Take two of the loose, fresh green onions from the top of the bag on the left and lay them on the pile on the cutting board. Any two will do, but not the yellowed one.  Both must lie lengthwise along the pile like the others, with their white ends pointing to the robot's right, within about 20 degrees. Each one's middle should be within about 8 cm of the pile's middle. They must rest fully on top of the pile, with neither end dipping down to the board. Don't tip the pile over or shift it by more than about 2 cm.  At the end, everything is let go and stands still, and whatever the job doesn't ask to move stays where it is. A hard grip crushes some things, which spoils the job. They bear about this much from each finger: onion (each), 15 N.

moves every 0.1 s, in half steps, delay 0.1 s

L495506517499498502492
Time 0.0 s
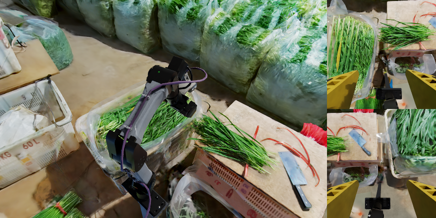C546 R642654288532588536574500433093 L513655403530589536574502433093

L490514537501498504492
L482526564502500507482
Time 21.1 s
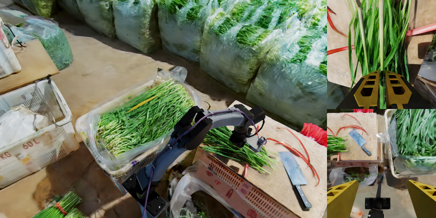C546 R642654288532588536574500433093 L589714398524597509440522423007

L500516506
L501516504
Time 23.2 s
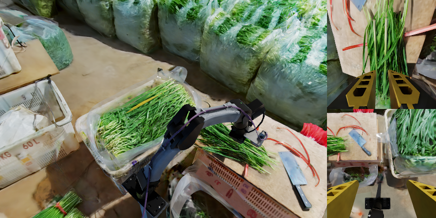C546 R642654288532588536574500433093 L587701398533593515442532425020

L483470495
L487474496
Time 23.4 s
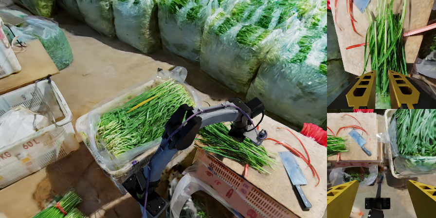C546 R642654288532588536574500433093 L586699398534593515443533425020

L487474496
L487472494
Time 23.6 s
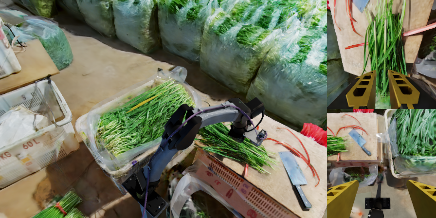C546 R642654288532588536574500433093 L586699398533593515443533425020

L487472494
L491472495
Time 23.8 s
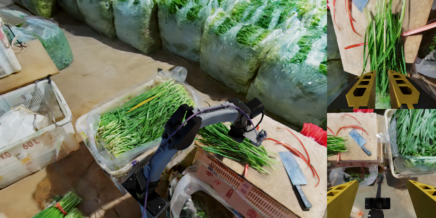C546 R642654288532588536574500433093 L585699397533593515443532425020

L495474496
L497484497
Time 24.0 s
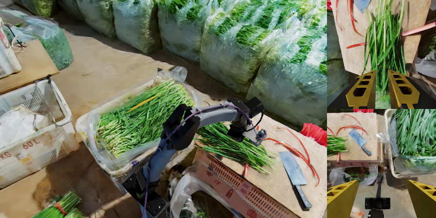C546 R642654288532588536574500433093 L585697397535592516443534425020

L497498497
L497506497
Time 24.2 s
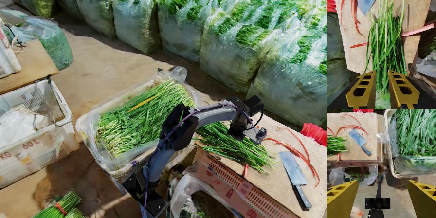C546 R642654288532588536574500433093 L585695397536592516443535426020

L498508499
L498506499
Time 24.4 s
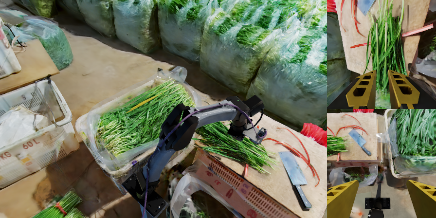C546 R642654288532588536574500433093 L585695397536592516443535426020

L498506499
L499506502
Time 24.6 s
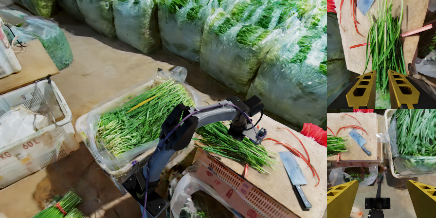C546 R642654288532588536574500433093 L585695397536592516443535425020

L499506502
L499504502
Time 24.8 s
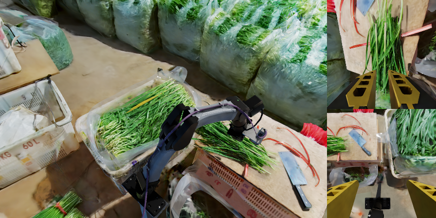C546 R642654288532588536574500433093 L585695397536592515443535425020

L499504502
L499504502
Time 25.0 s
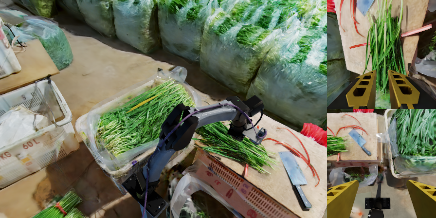C546 R642654288532588536574500433093 L585695397536592515443535425020

L499504502
L499504502
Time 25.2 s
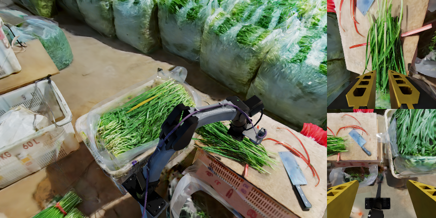C546 R642654288532588536574500433093 L585695397536592515443534425020

L500504500
L500504500
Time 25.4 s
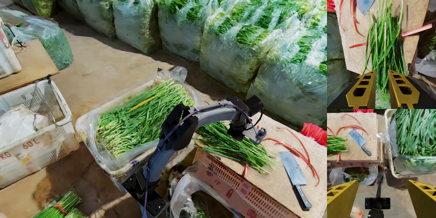C546 R642654288532588536574500433093 L585695397536592515443534425020

L500504500
L500504500
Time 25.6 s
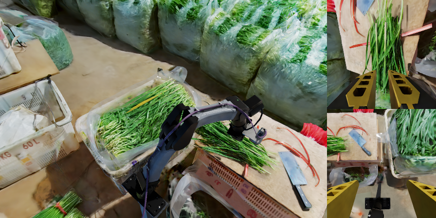C546 R642654288532588536574500433093 L585695397536592515443534425020

L500504500
hold
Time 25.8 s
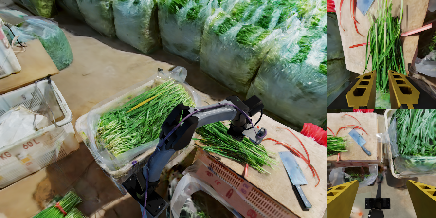C546 R642654288532588536574500433093 L585695397536592515443534425020

done
